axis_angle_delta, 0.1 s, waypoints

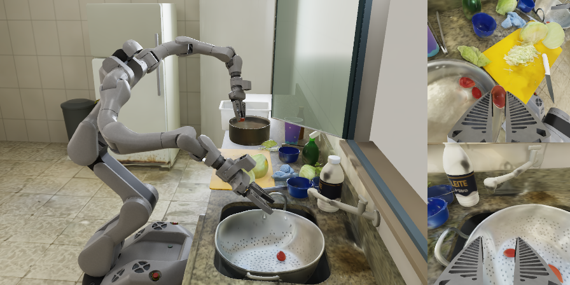R 678 -508 218, 77 -7 -63, -10 -100 -1, 69. L 534 284 318, 15 -48 -86, -66 -70 28, 27. Camera 604 -1763 920, -10 93 -34, 99 11 0

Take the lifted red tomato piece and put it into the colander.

right position: -0.7 3.4 3.0; rotation: -0.27 -0.58 0.77 10.5; gripper: 7.0
left position: 0.1 -3.5 0.9; rotation: -0.91 -0.25 -0.33 5.3; gripper: 2.7
